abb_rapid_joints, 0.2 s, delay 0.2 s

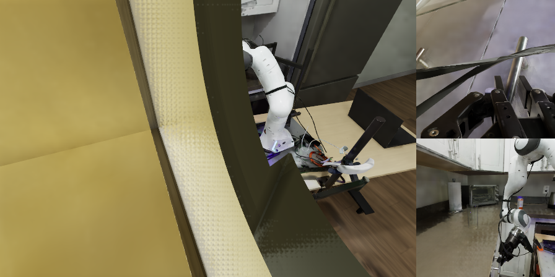R joints -33 37 8 -150 91 124 -85, 327 61 65, 34 80 -50, 38 37 85, 23. Camera 581 812 1088, -15 -69 -71, -98 21 0
MoveAbsJ [-33.4,37.3,8.2,-150.1,90.9,124.5,-85.3], vmax, fine, tool0;
g_MoveTo 23.1;

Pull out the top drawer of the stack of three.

MoveAbsJ [-34.0,34.8,5.7,-155.3,87.5,126.5,-82.6], vmax, fine, tool0;
g_MoveTo 0.1;
